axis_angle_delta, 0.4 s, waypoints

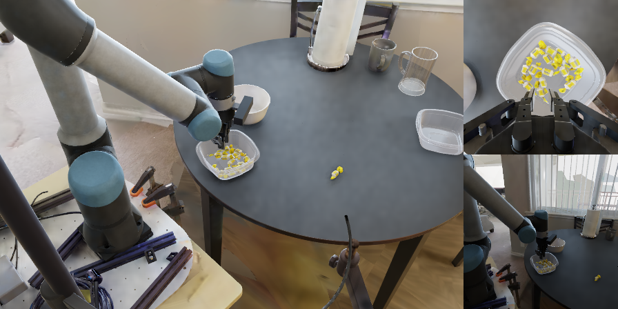R 395 3 80, 7 3 -100, -90 -43 -7, 24. Camera -208 -646 916, 49 50 -71, 71 -70 0

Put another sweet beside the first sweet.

position: 0.2 -0.7 -5.0; rotation: -0.21 0.34 0.91 1.3; gripper: 2.3
